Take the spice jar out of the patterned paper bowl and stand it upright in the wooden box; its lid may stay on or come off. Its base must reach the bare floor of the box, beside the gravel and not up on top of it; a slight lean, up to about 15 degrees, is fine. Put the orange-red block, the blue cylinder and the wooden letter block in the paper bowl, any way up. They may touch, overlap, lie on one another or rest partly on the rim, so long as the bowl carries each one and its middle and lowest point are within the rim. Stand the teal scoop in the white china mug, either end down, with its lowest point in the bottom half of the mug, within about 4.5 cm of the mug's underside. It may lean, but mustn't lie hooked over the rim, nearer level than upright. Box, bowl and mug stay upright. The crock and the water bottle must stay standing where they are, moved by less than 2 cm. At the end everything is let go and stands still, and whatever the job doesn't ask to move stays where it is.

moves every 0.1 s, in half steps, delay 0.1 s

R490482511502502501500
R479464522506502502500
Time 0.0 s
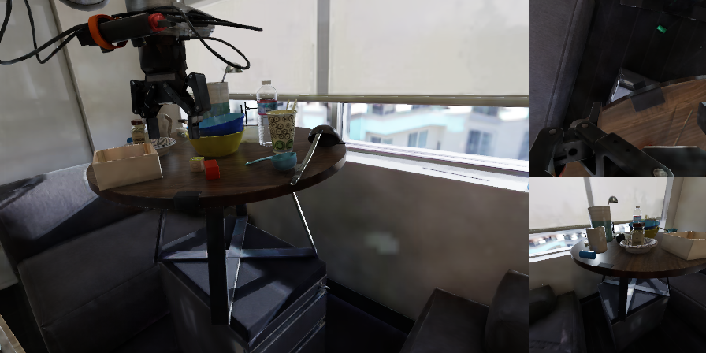C520 R459528371499599488409504540088e362442310

R458424547509506503500
R436390569514508507500
R420360584516510508500
R411344590518510509500
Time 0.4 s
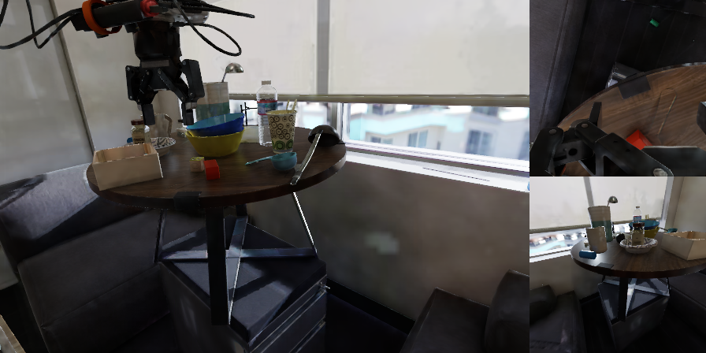C520 R455521377497600492409501542088e360443310

R407340590520510509500
R407342588520510509500
R410346587519512511500
R410348587518512510500
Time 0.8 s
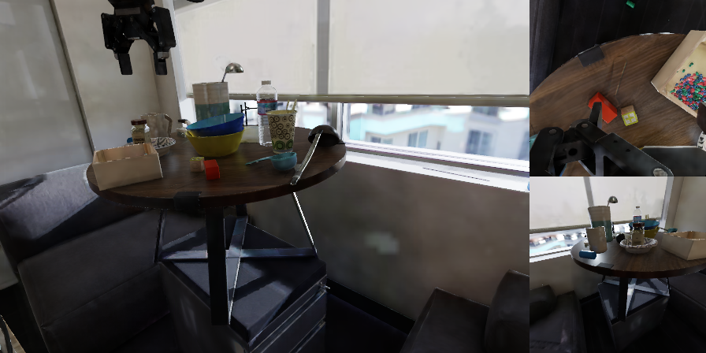C520 R442499391494600503411494546088e358443308

R412348588517512512500
R411348590517510512500
R422362583515508512500
R432376578512508513500
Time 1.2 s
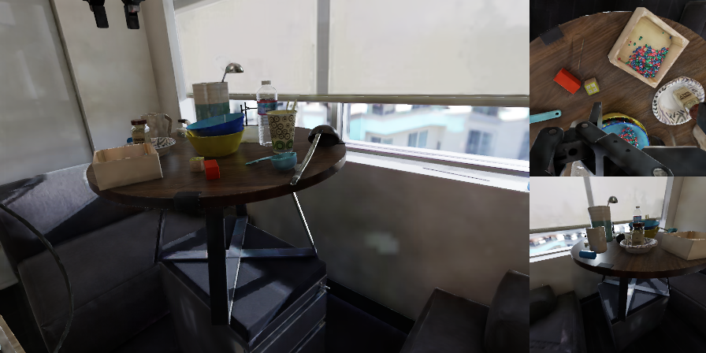C520 R429477403491599514414485549088e358443308

R450406563509506512500
R463428551505506510500
R477454534502504507500
R486472523500502506500
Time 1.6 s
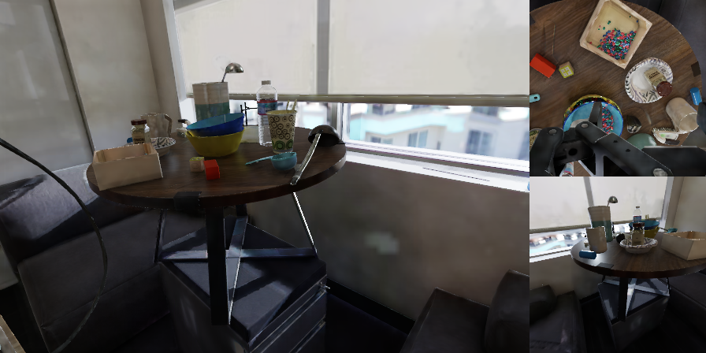C520 R422464411488597520416480550088e360442311

R489484513498502506500
R490488509498502506500
R489490507
R489490507
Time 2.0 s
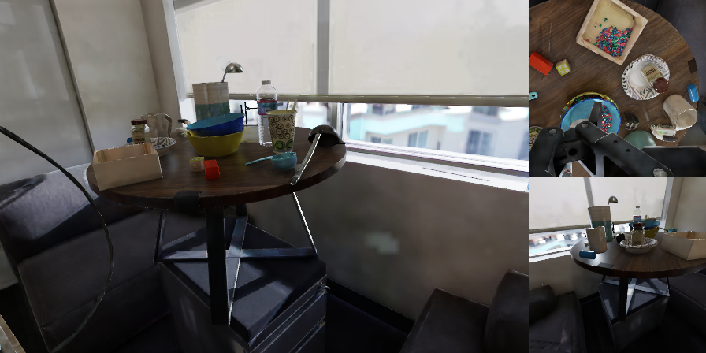C520 R422462413488597520416479550088e361442313

R492492506
R494494504
R497498503
hold
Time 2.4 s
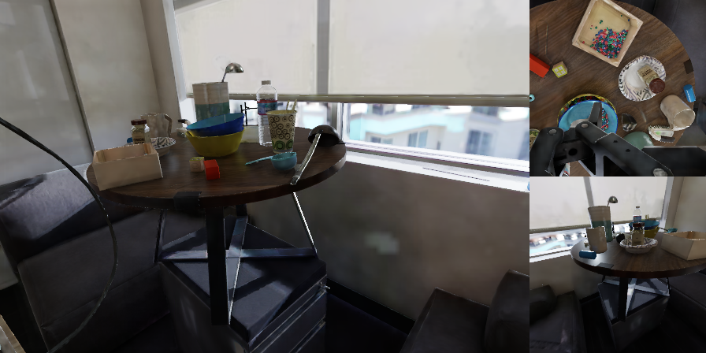C520 R421461413486597520417478551088e362442313

hold
hold
hold
hold
R495518513498500499486
